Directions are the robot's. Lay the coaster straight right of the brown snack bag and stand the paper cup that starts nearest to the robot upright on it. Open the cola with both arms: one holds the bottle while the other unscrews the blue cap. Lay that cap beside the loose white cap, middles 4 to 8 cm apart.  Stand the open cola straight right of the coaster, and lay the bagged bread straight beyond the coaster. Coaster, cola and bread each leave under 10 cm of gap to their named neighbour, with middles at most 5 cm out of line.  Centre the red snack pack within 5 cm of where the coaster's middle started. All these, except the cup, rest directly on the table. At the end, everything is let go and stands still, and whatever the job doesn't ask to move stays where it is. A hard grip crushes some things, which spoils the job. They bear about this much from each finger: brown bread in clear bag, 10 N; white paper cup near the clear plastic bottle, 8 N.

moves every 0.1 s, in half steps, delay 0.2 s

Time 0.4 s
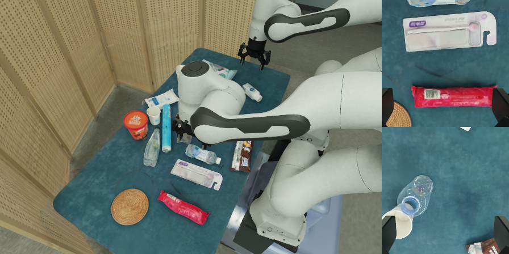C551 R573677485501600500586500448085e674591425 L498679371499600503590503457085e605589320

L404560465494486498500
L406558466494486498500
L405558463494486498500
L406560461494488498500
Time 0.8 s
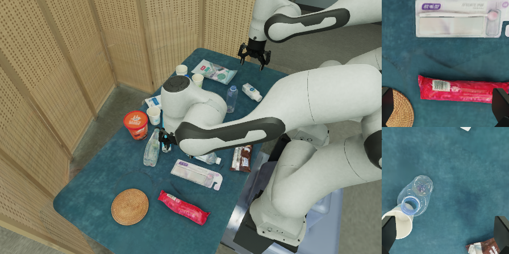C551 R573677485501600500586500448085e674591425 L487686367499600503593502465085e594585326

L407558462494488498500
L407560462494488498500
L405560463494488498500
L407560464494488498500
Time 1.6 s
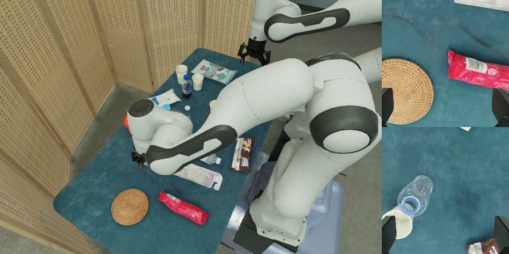C551 R573677485501600500586500448085e674591425 L462701357499600500598501479085e566584336

L407564473501484498500
L411560475501484498500
L430548481501488498500
L440544483501490498500
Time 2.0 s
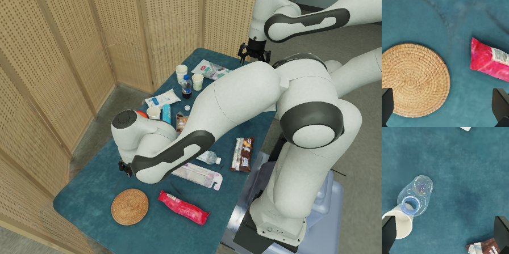C551 R573677485501600500586500448085e674591425 L452708353499600500599501486085e556587339

L447538486501492498500
L454534487501492498500
L457530488501494498500
L462528488503494499500
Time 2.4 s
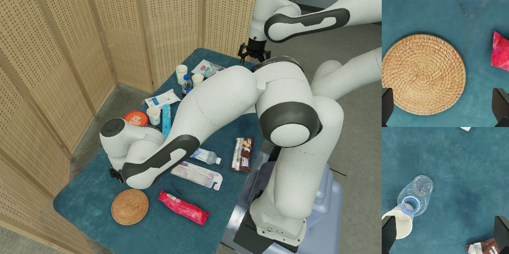C551 R573677485501600500586500448085e674591425 L445712351499600500599500490085e548590342

L467526490
L469524491503496499500
L471524492
L473524493500496500500
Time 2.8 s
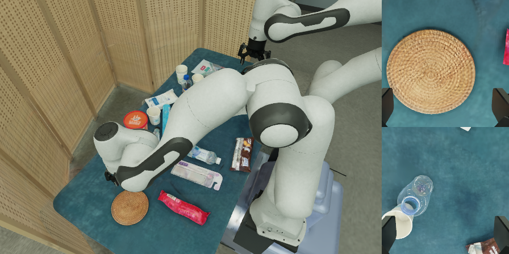C551 R573677485501600500586500448085e674591425 L441714349500600500600500493085e544592343

L475524493
L478520495
L485518496
L486514496
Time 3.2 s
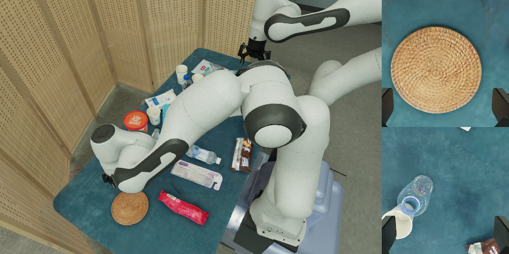C551 R573677485501600500586500448085e674591425 L439716349500600499600500493085e541593343

L488512497
L490512498
L490512498
L493512497
L494510498
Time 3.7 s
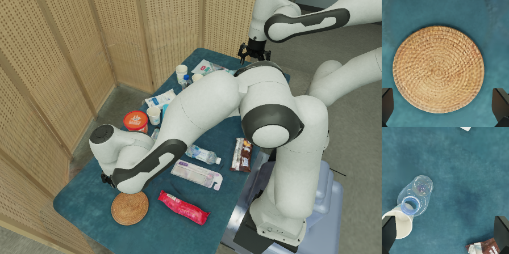C551 R573677485501600500586500448085e674591425 L438716349500600500600500494085e540594343

L496506498
hold
hold
hold
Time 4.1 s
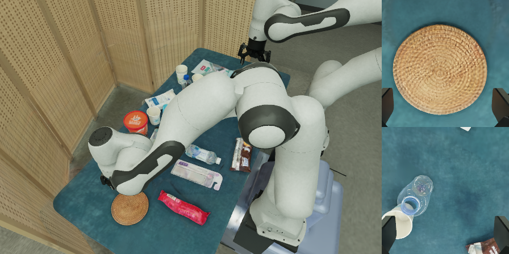C551 R573677485501600500586500448085e674591425 L437718348500600500600500495085e539595344

hold
hold
hold
hold
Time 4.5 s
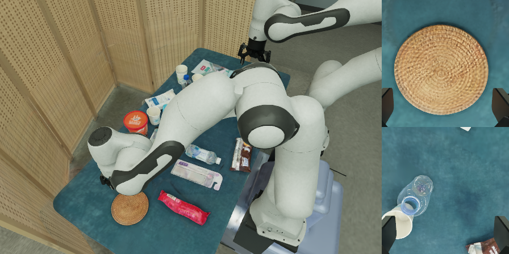C551 R573677485501600500586500448085e674591425 L437718348500600500600500494085e539595344

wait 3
L502514525
L500532550
L499548574
L499550567
L497566562
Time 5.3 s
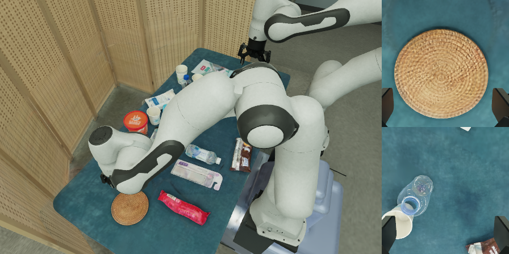C551 R573677485501600500586500448085e674591425 L437720354500600501600500493085e537596345

L494578554
L490588553
L492572540
L490578528
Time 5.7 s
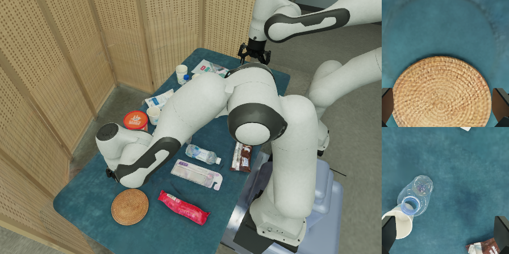C551 R573677485501600500586500448085e674591425 L438728360500600501600500492085e534598348

L488576517
L489576510
L490572509
L489562510
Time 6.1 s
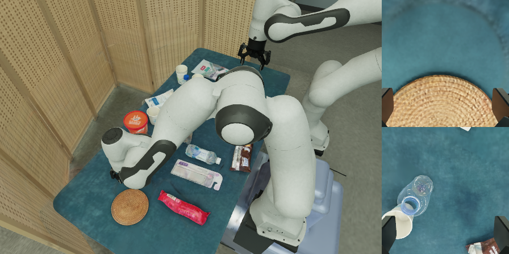C551 R573677485501600500586500448085e674591425 L438740363500600500600500493085e528603351

L489552510
L489542510
L490534509
L490530509
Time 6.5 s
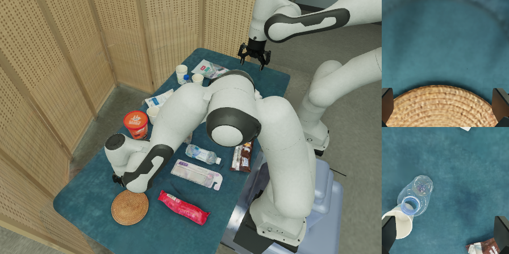C551 R573677485501600500586500448085e674591425 L438747363500600500600500493085e525607352

L490524509
L490524509
L491526507
L491530507
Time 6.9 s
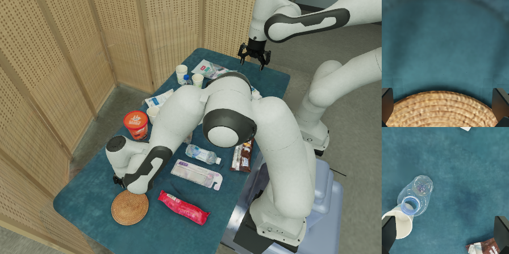C551 R573677485501600500586500448085e674591425 L438749363500600500600500493085e523608353

L491526507
L491520507
L492514508
L492512509
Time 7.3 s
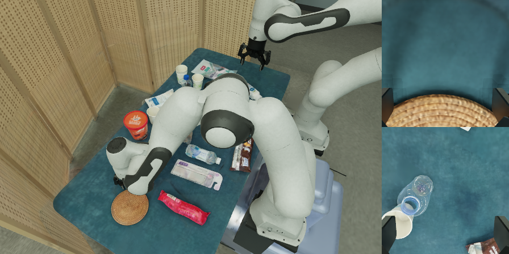C551 R573677485501600500586500448085e674591425 L438751363500600499600500494085e522610353

L492510508
L492510508
L493510506
L494508504
L497506503
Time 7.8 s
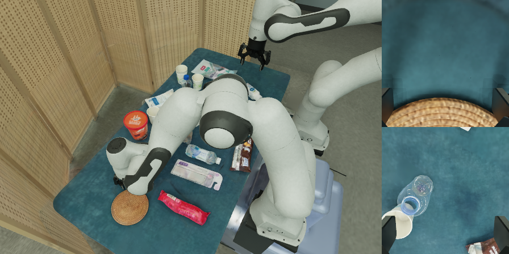C551 R573677485501600500586500448085e674591425 L437752364500600500600500493085e522610353

hold
hold
hold
hold
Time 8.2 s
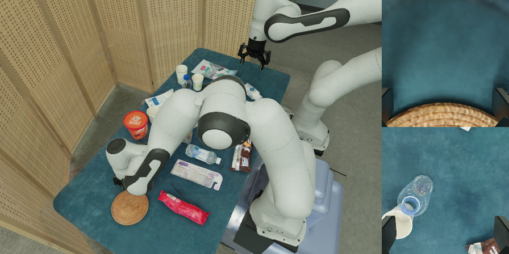C551 R573677485501600500586500448085e674591425 L437753364500600500600500494085e521611353

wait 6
L501498494
L500498489
L499498478500498500500
L496498468500496500500
L495498456500494500500
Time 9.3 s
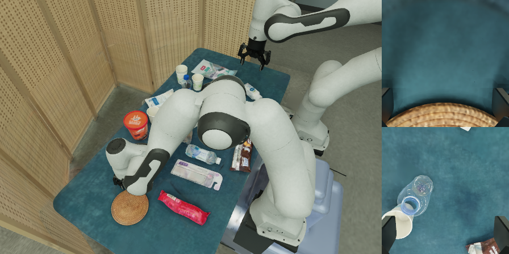C551 R573677485501600500586500448085e674591425 L436753364500600500600500495085e521611353

L494498449500492500500
L494498447500490500500
L495498446500490500500
L495500446500492500500
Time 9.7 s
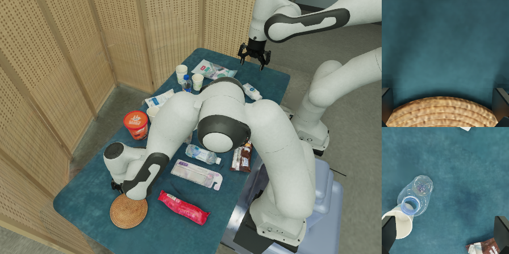C551 R573677485501600500586500448085e674591425 L435753357500600500600500499085e520611351

L496500448501492498500
L497500446501492498500
L499500447501492498500
L499500447501492498500
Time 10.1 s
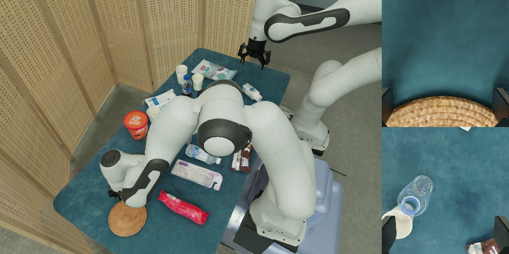C551 R573677485501600500586500448085e674591425 L434753350500600500600500505085e519611348

L499500447501494498500
L501500446501494498500
L501502446501494498500
L502502444501494498500
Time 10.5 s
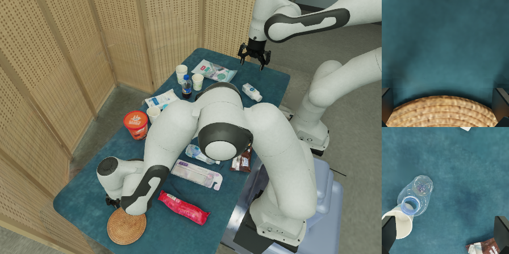C551 R573677485501600500586500448085e674591425 L433752342499600500599501511085e519611346

L504502445501494498500
L504502445501494498500
L505502448501494498500
L505502448501494498500
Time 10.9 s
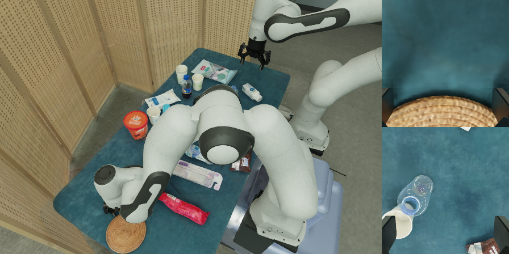C551 R573677485501600500586500448085e674591425 L433752335499600500599501517085e519611343

L508504447501496498500
L508504447501496498500
L510504446501494498500
L508504460
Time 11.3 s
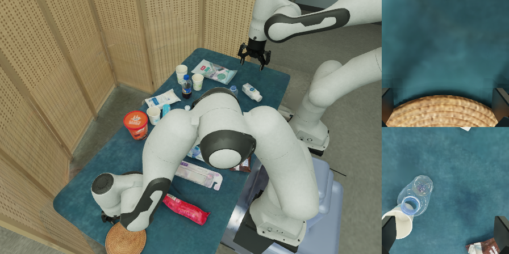C551 R573677485501600500585500448085e674591425 L433752327499600500598501521085e518611340

L509504465
L509506469501498498500
L511506470
L508506475
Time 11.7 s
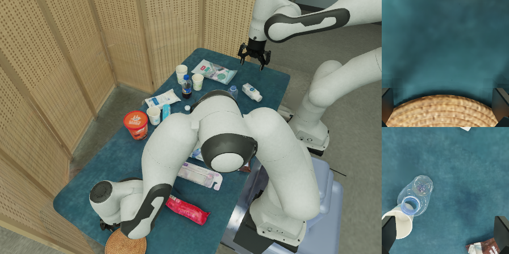C551 R573677485501600500585500448085e674591425 L434752322499600500597501525085e518611338

L510506476501500498500
L509506478
L509506478
L510506476502500496500
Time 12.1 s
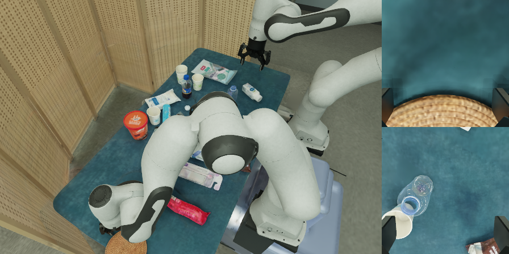C551 R573677485501600500585500448085e674591425 L434752319499600500596501527085e518611337

L511506474
L511506479
L509506484
L508506491
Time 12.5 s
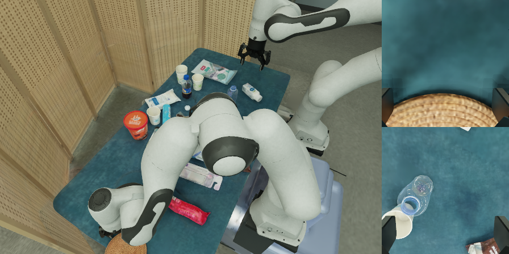C551 R573677485501600500585500448085e674591425 L434752316499600500596501529085e518611336

L509506495
L508506497
L508506497
L508506497
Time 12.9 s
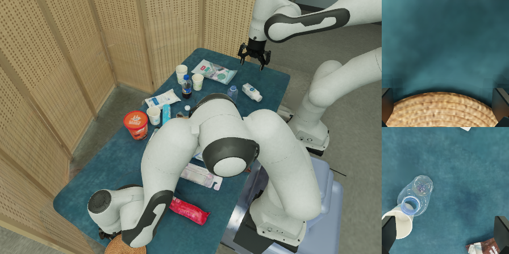C551 R573677485501600500585500448085e674591425 L434752315499600500596501529085e518611336

L508506497
L507506499
L505506498
L504506500
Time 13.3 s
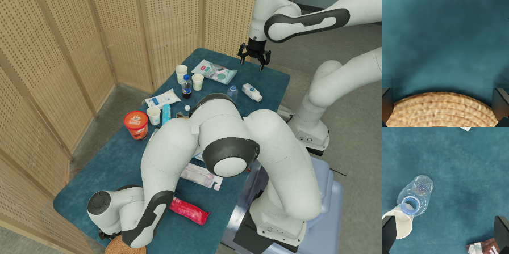C551 R573677485501600500585500448085e674591425 L435752315499600501596500527085e518611336

L504506500
L504506500
L504506500
L504506500
L504506500
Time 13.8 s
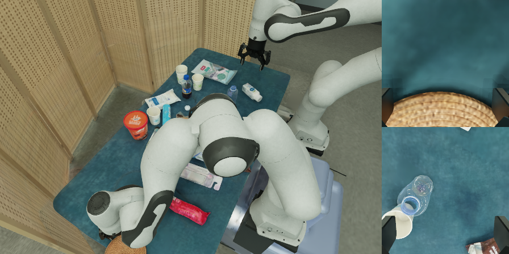C551 R573677485501600500585500448085e674591425 L435752315500600501596500527085e518611336

L502506501
L502504501
hold
hold
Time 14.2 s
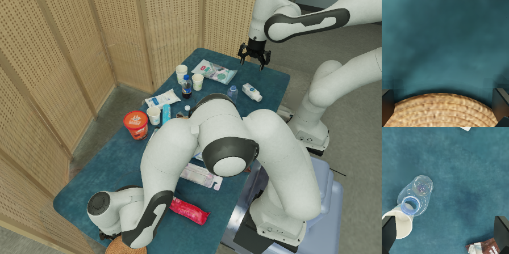C551 R573677485501600500585500448085e674591425 L435753314501600500596499527085e518612336

L494494504
L492492503
L492492503
L492448503506492501500
